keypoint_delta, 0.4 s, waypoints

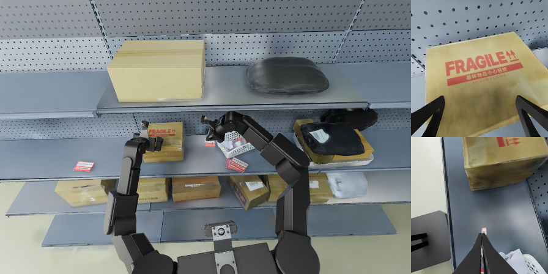R 1 756 689, -60 79 9, 15 0 99, 1. L -271 771 706, 22 56 80, 97 -3 -25, 90. Base. Camera 925, -1 73 68, 100 2 0

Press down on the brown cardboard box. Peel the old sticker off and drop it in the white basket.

R615505534506504519508503509 L630486466500535470490542468 B500500500
